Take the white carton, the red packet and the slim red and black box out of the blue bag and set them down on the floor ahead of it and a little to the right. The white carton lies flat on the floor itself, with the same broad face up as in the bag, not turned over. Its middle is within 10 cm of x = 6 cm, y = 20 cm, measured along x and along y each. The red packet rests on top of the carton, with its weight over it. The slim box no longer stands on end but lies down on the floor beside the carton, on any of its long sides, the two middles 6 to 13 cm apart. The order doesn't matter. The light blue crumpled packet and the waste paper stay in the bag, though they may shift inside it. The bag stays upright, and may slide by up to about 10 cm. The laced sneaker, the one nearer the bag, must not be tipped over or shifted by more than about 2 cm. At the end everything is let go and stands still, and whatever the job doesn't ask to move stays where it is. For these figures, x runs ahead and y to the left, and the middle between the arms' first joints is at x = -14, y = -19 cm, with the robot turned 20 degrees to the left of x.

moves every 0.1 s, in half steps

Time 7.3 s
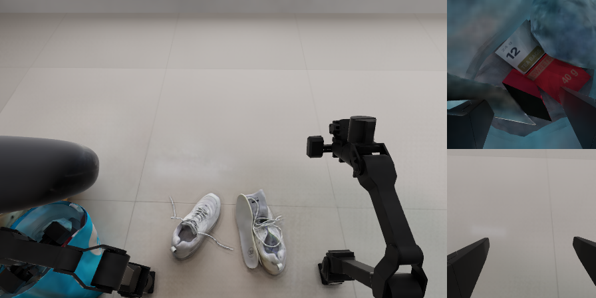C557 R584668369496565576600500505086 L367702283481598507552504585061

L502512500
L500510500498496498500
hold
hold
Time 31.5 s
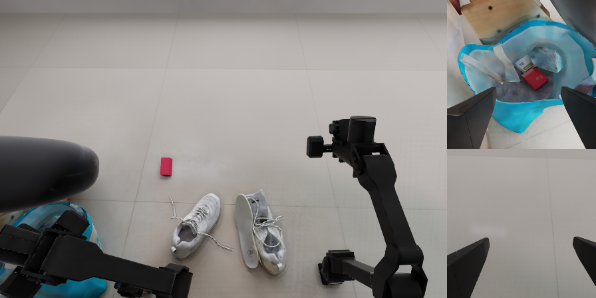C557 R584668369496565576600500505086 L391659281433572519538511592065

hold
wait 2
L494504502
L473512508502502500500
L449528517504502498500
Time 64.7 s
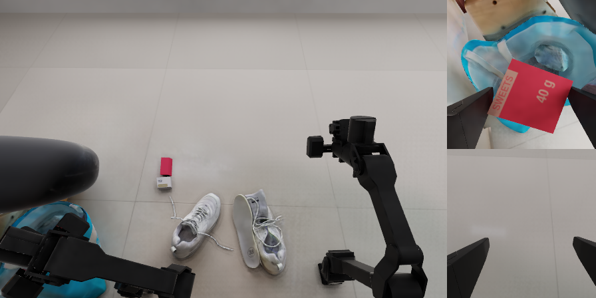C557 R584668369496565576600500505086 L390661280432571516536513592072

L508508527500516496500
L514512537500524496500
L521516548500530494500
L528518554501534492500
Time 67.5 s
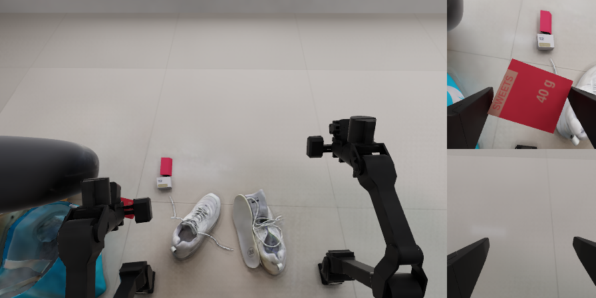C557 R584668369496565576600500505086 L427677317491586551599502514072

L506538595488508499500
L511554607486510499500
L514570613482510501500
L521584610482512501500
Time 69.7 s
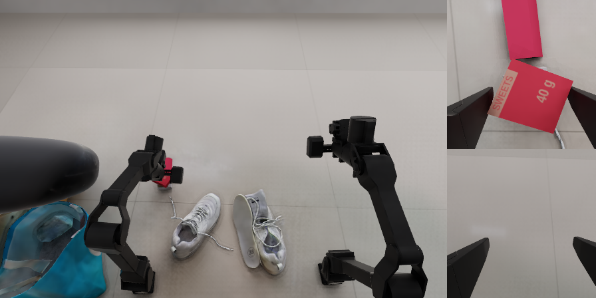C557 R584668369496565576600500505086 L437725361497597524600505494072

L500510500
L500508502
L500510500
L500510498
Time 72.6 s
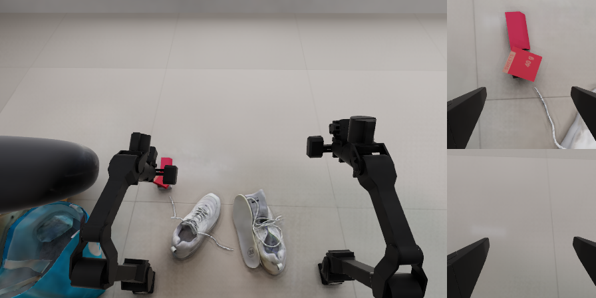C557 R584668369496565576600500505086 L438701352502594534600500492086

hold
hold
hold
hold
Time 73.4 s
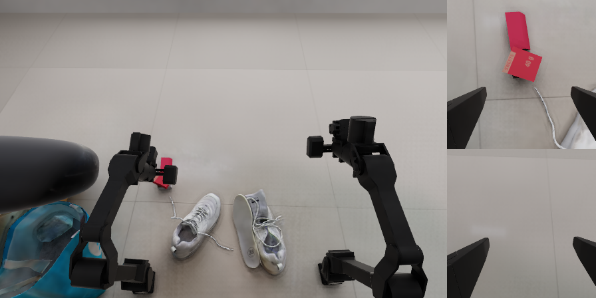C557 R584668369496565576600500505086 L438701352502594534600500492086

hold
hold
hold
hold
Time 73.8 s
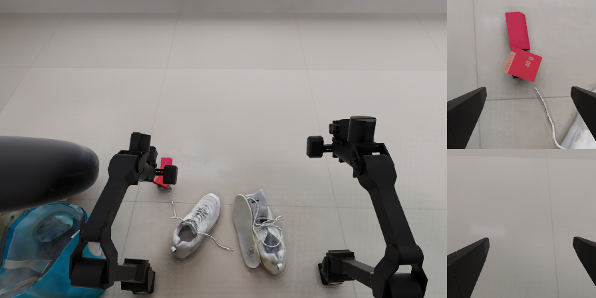C557 R584668369496565576600500505086 L438701352502594534600500492086

done
